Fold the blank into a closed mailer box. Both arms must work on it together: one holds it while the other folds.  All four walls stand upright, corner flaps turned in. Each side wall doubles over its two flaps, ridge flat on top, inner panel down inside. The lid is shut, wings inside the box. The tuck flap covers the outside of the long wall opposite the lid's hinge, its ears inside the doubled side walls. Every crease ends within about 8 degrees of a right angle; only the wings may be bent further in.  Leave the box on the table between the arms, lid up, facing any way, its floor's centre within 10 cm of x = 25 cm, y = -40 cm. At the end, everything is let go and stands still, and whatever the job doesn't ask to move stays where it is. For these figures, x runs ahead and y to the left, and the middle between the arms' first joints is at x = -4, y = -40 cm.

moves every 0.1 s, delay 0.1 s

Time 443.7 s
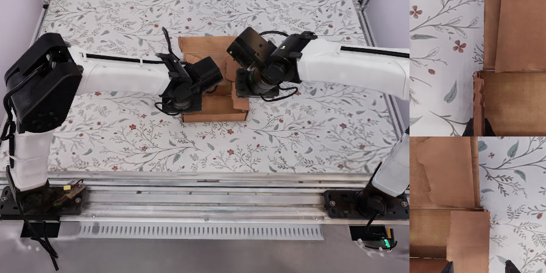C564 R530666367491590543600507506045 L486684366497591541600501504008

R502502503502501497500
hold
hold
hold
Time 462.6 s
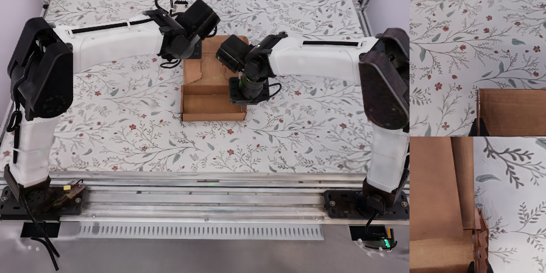C564 R530682367499597523600500504008 L484660400493572569600505506000

L499503502
L499503502
L499503502
L499503502
L499503501
L499502501
L499502501
R500501498499500500524 L499502501
R500501499499500500524 L500502501
R500501499499500500516 L501503500
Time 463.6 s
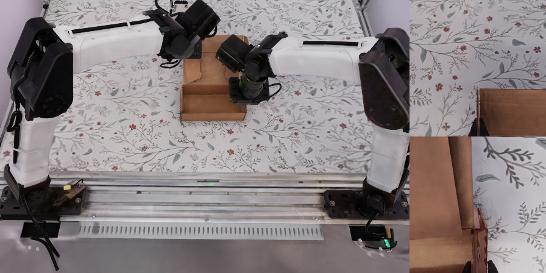C564 R530682367499597523600500504023 L484660400492571570600505506000

L501503500
L501503500
L501503500
L502503499
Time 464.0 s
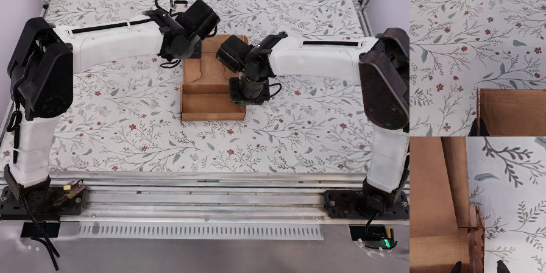C564 R530682367500597523600499504031 L484660400492571570600505506000

L502503499
R499493497502500500500 L501503499
R499486495504500500500 L501503500
R499478492508500500500 L501503500
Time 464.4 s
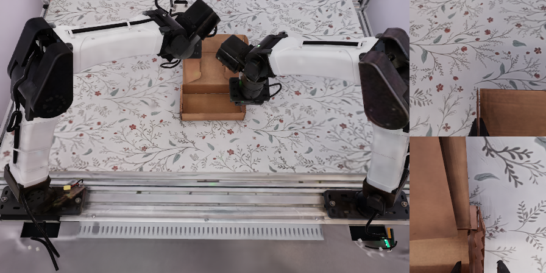C564 R530682367500597523600499504031 L484660400492571570600505506000

R500471491512501500500 L501503499
R501466489516500500500 L501502499
R502466488518500500500
R504478494514501499500
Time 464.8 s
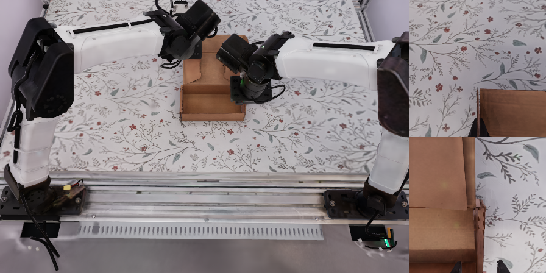C564 R530674364498595531600500505031 L484660400492571570600505506000

R503487500511502499500
R502496503507502499500
R502500503505501499500
R501501501504501499500
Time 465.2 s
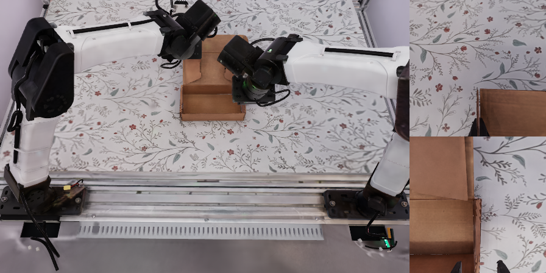C564 R530670363498593538600500504031 L484660400492571570600505506000

R501501501504500499500
R500500500503500499500
hold
R499497500
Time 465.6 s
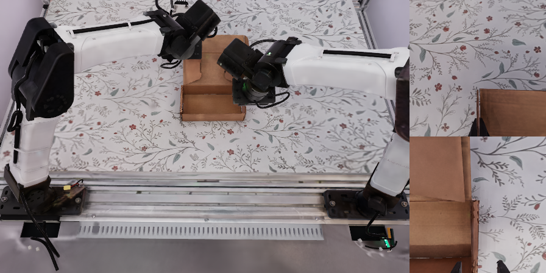C564 R531671364500592540600498504031 L484661400492571570600505506000

R499497501
R500498500
hold
hold
hold
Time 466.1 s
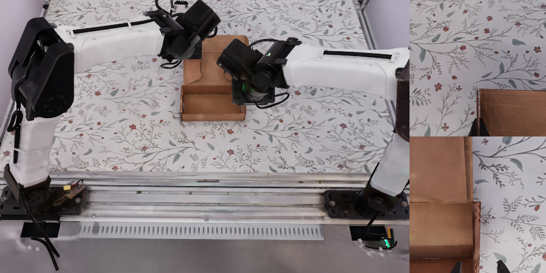C564 R530670364500591541600499504031 L484661400492571570600505506000

hold
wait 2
R500494501508500500509
R500487503517501501509
R500480505525501501506
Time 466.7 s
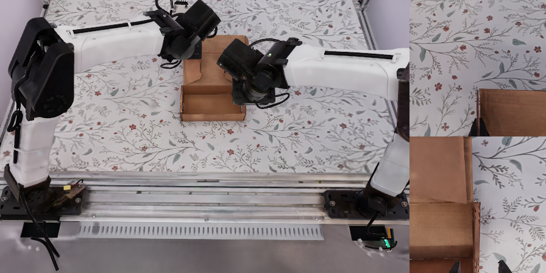C564 R531670364500590543600498504036 L484661400492571570600505506000

R497473510530501502500
R496472521532502502500
R496474529533503501500
R496477536533503499500
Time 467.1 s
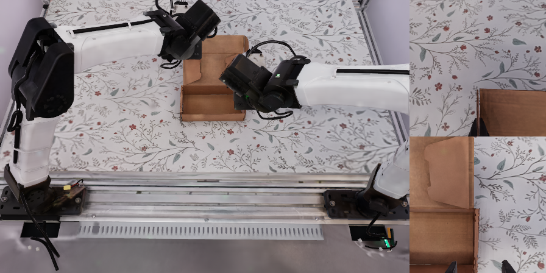C564 R531664364498577564600499505039 L484661400492571570600505506000

R495478539534502498500
R493476541535502498500
R492477542535501497500
R492478543534502497500
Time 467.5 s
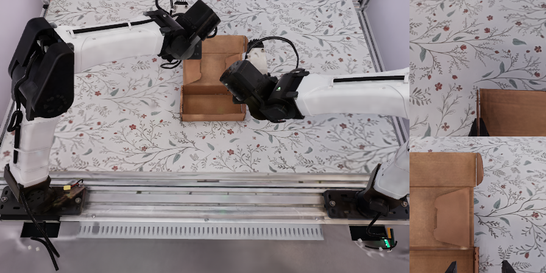C564 R530659373498555583600498503039 L484661400492571570600505506000

R493481543534502496500
R496487539525502497500
R500491537517503498500
R501493531510503500500
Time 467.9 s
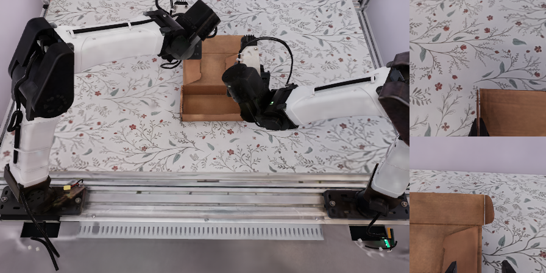C564 R527656382498531595600495504039 L484661400492571569600505506000

R501496526506502500500
R499500519504501499500
R497500515
R496501512
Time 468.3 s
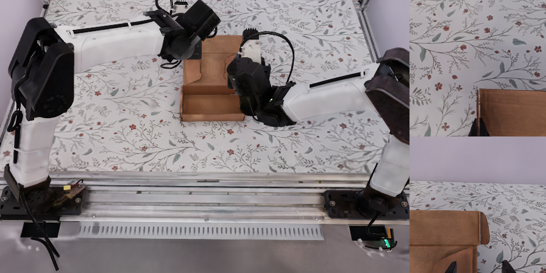C564 R528655387500526597600495501039 L484661400492571569600505506000

R496501510
R497502510
R497503509
R498503508
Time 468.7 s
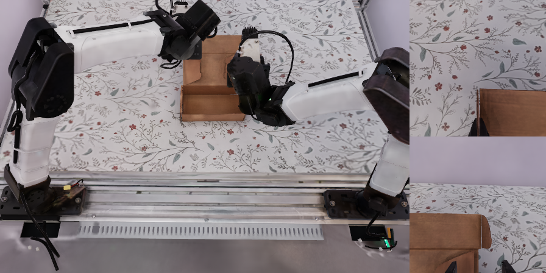C564 R528654388500524597600495501039 L484661400492571569600505506000

R499502505
R499500502
R498499501
hold
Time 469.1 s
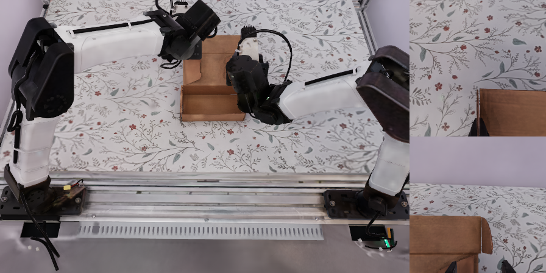C564 R528655390501524597600494500039 L484661400492571569600505506000

hold
hold
hold
hold
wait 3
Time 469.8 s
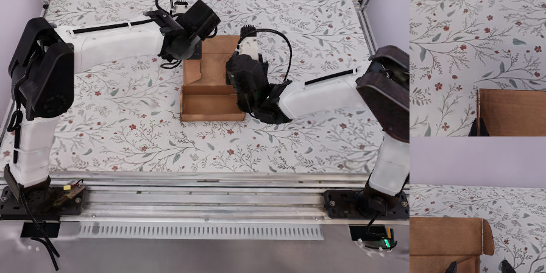C564 R527655390501524597600494501039 L484661400492571569600505506000

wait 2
R503502503501500500500
R506504506502501501500
R506505512
R506506516
R504504512
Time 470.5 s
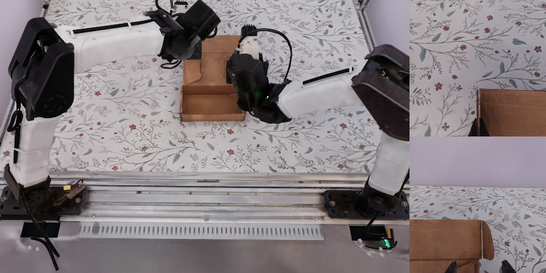C564 R528656392501523597600495500039 L484661400492571569600505506000

R501501512
R498497512
R497495512
R499497511
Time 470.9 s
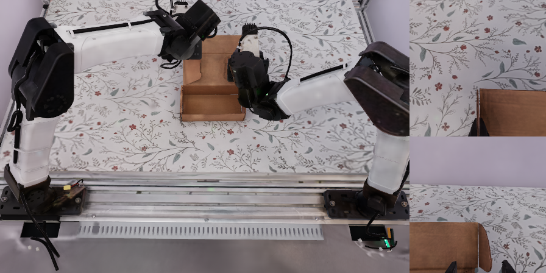C564 R529658396502523597600494500039 L484661400492571569600505506000

R500498510
R499499509
R499499509
R499499510
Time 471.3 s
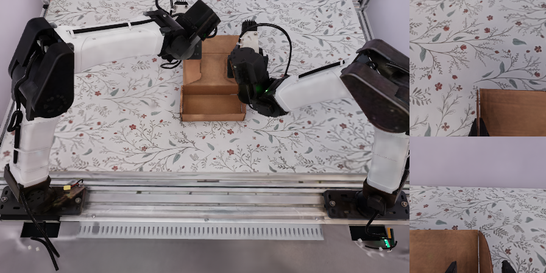C564 R529658398501523597600495500039 L484661400492571569600505506000

R499497507
R500496505
R500496502
R499496502
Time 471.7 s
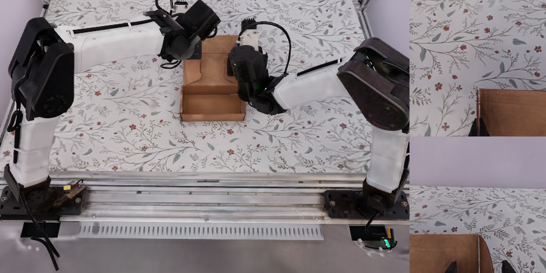C564 R529659400501523597600494500039 L484661400492571569600505506000

R500496501
R500496501
R500496501
R500497501
R500498501
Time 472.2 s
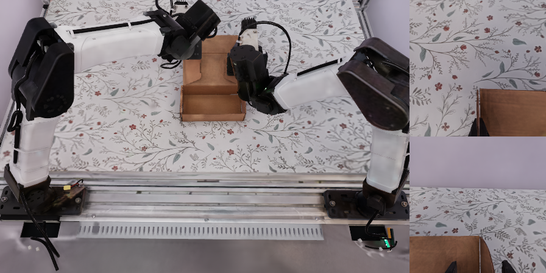C564 R529659400501523597600495500039 L484661400492571569600505506000

hold
hold
hold
R500499500500500500460
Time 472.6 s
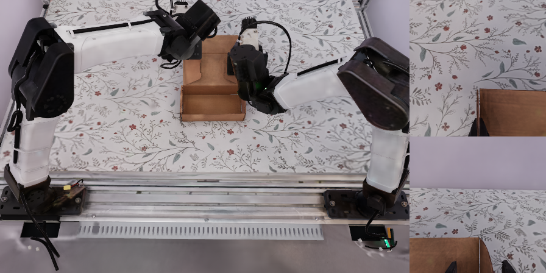C564 R529658401501522597600495500039 L484661400492571569600505506000

R500499500500500500460
R500499500500500500476
R500500500
hold
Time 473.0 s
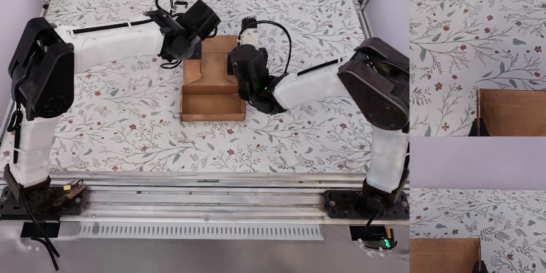C564 R529658401501522597600495500000 L484661400492571570600505506000

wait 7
R501500500500500499540
R500500500500500499540
R500500499500500500535
R500500499500500500506
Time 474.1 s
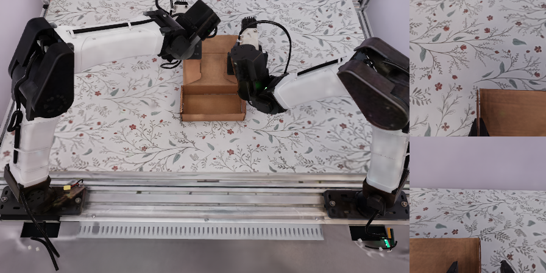C564 R529658401501522597600495500039 L484661400492571570600505506000

R501500500
R500500500
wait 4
R500499496
R500498492
R500497486
R500496481
R502494476
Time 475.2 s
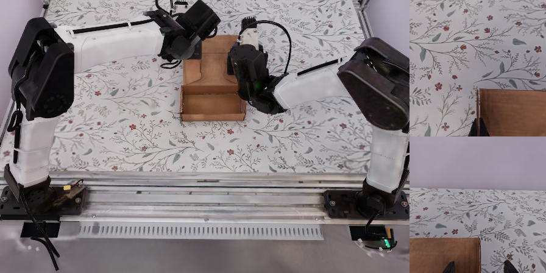C564 R529658400501523597600495500043 L484661400492571570600505506000

R502491474
R503490476
R505492479
R506496482
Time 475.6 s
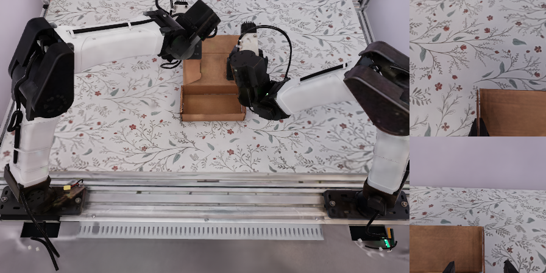C564 R528657395499522598600495502043 L484661400492571570600505506000

R506498482
R505498482
R505497482
R505496483
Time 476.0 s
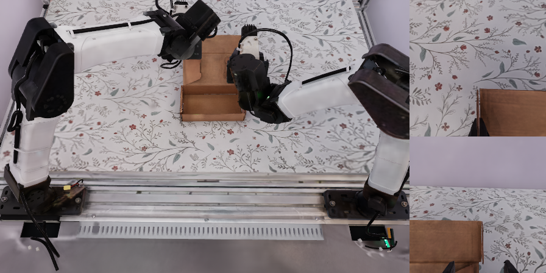C564 R528656392500522598600495502043 L484661400492571570600505506000

R506497486
R507498489
R507499491
R507500492
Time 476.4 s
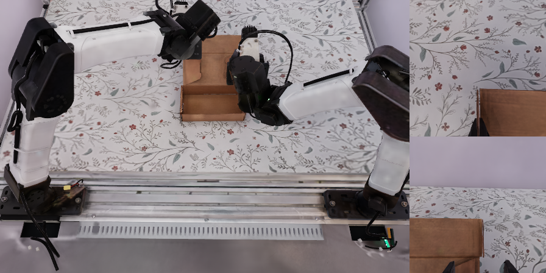C564 R528655390500522598600496501043 L484661400492571570600505506000

R506500492
R505499493
R502499495
R501500498
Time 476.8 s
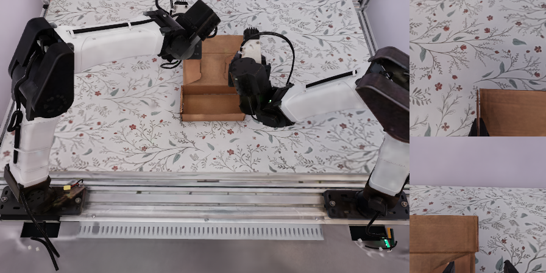C564 R529655389501522598600495500043 L484661400492571570600505506000

hold
hold
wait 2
R509501498495491505500
R517500495491483510500
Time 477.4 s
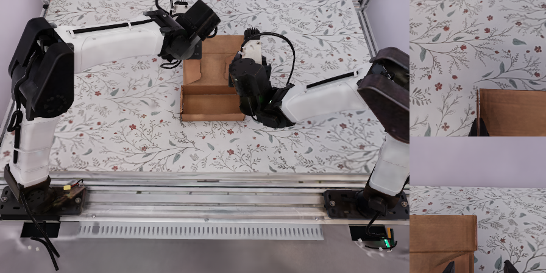C564 R529655388501522597600495500043 L484661400492571570600505506000

R519498494489480512500
R513492500490480514500
R503495501491480514500
R500505497490479511500
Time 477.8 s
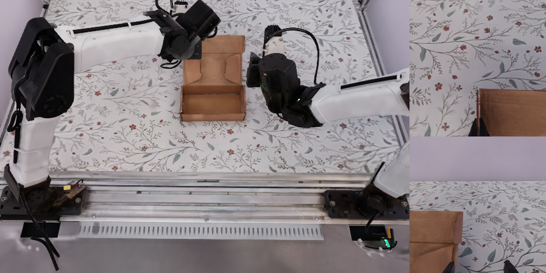C564 R538653387487529595599505512043 L484661400492571570600505506000

R500511496489479509500
R499508497490480510500
R497504498491480511500
R497504497491480511500
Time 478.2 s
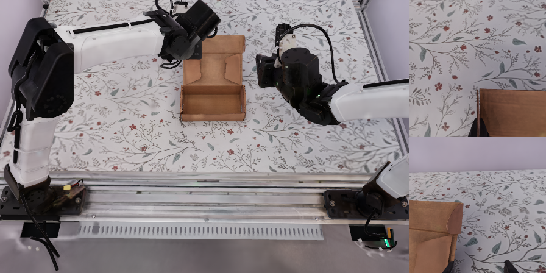C564 R541655386471536589596515525043 L484661400492571570600505506000

R495504497491479511500
R494504497491479511500
R493504497491479511500
R492505496491479512500
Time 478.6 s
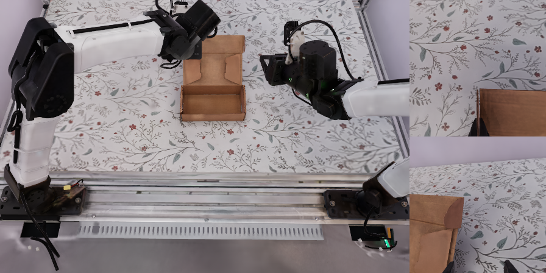C564 R543656387457540581590525535043 L484661400492571570600505506000

R493504496491479512500
R493504496492479512500
R493506496491479512500
R492507496491479511500
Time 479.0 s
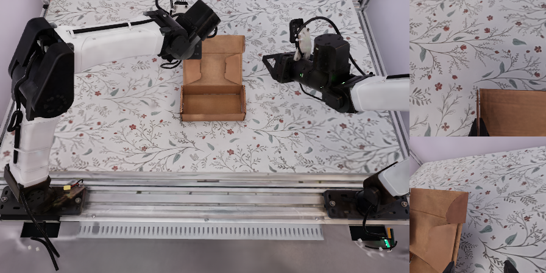C564 R545657387443541571582537544043 L484661400492571570600505506000

R492509497491478511500
R493506498492478512500
R493501501493478512500
R493498501494478512500
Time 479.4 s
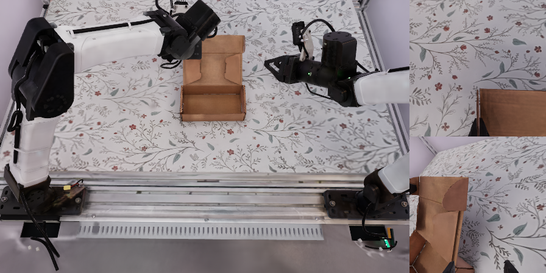C564 R546662386431543558572549550043 L484661400492571570600505506000

R494499500492474515500
R496502499490470518500
R498505498487466520500
R499506495486464521500
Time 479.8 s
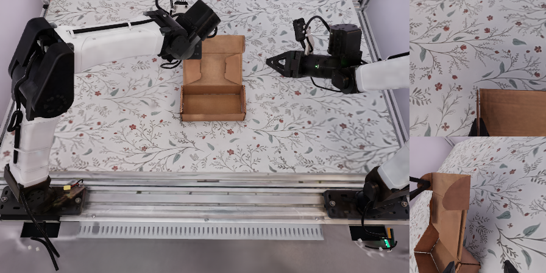C564 R547663389418539541557562554043 L484661400492571570600505506000

R496502491489467520500
R495501487490471519500
R495501485491474517500
R496501488491477516500
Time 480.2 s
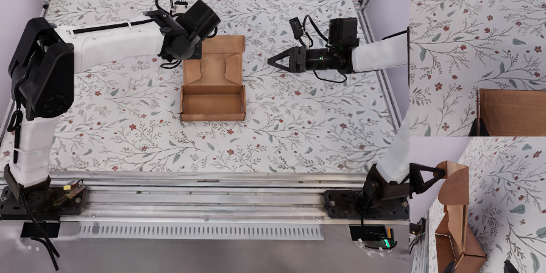C564 R546666391406531516534575557043 L484661400492571570600505506000

R497500492493481515500
R498500492493484514500
R498500491493486513500
R498499493494488513500
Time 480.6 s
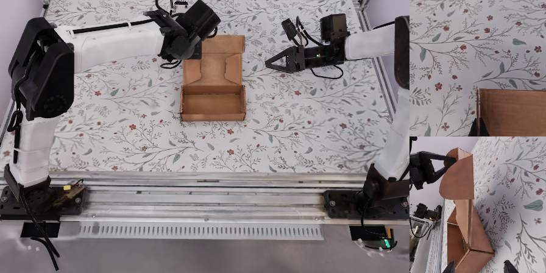C564 R544668390403525500521580556043 L484661400492571570600505506000

R498498494494489513500
R497498493493489514500
R497497494493490514500
R496497494492491514500
